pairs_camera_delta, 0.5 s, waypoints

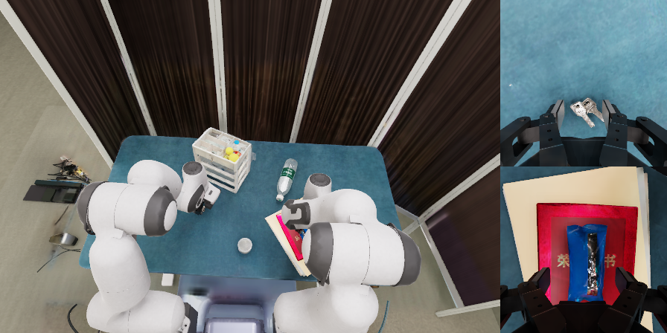R 242 255 1208, 3 65 76, -91 33 -25, 75. L -213 183 1307, -2 54 84, -43 75 -50, 45. Camera 1229, 2 -54 -84

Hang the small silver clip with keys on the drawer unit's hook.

R: position x=+0 y=+0 z=+0 grip=-1 | L: position x=+1 y=-1 z=+3 rotation rx=+0.4 ry=-0.3 rz=-0.2 grip=+1
